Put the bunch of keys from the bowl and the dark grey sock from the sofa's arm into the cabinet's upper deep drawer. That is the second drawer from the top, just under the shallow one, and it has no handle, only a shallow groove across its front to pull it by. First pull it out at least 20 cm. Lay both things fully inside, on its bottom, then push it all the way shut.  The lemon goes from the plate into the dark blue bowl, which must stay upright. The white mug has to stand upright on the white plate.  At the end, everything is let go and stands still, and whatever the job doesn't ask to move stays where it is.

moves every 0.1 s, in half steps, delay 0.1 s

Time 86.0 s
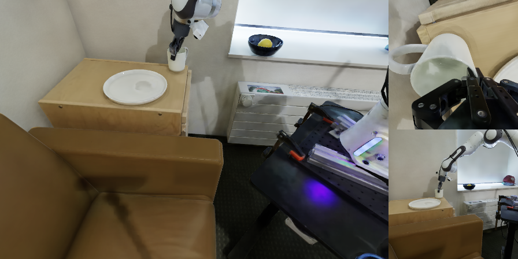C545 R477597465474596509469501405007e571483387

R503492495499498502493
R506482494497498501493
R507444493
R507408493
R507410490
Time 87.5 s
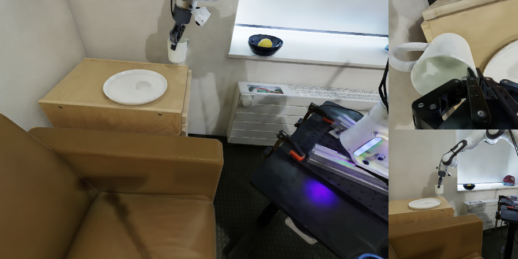C545 R478584464474596507470499405007e574475385

R498504503
R497502505
R497502505
R497502505
R497502505
R495502504
R495502504
R493502503
R493502503
R493502503
R493502503
R493502503
R495502504
R496502502
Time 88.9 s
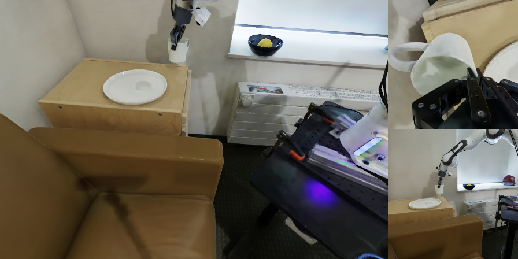C545 R478585464474596507470499404007e574475385

R498502503
hold
hold
hold
hold
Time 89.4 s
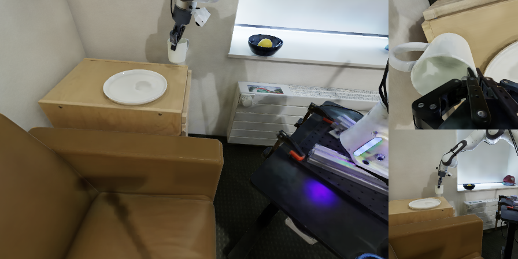C545 R478585465474596507470499405007e573476384

hold
R480500475
R461500453503500499493
R447500435
R439498425
R439500425504504500493
R445500431506506499493
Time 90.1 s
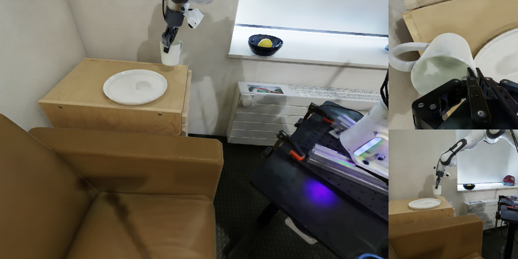C545 R468585453473596507473499404007e570476380

R449500436506506499493
R450502437505506496493
R451502440507506497493
R448502440507506497493
R445502441507504497493
